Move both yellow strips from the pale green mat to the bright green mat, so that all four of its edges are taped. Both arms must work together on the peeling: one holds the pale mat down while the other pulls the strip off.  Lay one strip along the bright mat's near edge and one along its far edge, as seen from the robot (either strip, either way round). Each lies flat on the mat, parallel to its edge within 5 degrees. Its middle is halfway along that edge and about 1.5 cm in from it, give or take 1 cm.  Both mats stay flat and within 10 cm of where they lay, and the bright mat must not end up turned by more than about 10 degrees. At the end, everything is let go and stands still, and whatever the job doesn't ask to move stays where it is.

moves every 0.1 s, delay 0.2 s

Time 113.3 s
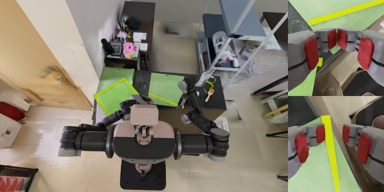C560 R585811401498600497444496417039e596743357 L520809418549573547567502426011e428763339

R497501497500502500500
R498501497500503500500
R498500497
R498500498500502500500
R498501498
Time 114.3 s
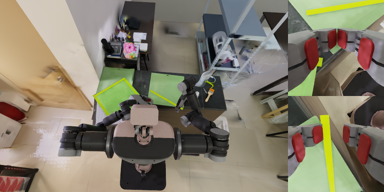C560 R583811399497600497438495422040e595745356 L520809418549573547567502426011e428763339

R499500498500502500500
R498501498
R498501498500502500500
R498500498500502500500
R498500498
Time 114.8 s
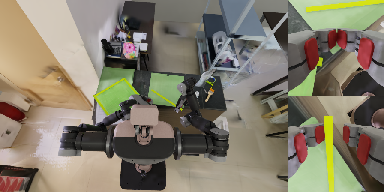C560 R582811398497600497435496424040e594745355 L520809418549573547567502426011e428763339

hold
Re505499502
Re505499502
hold
hold
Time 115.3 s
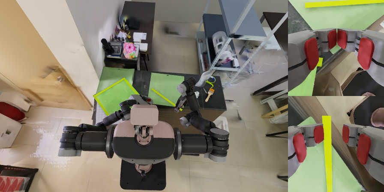C560 R581811397497600497434496425040e594746355 L520809418549573547567502426011e428763339

hold
R500499500
R500498500
hold
hold
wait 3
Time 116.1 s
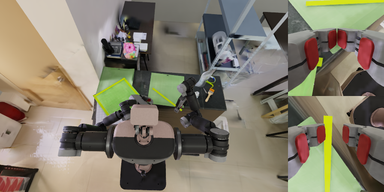C560 R581811397497600497434495425040e595746355 L520809418549573547567502426011e428763339

hold
R501494501501500501500
R502489501503501502500
R504491500506502505500
R506494501509502508500
R509499500511503509500
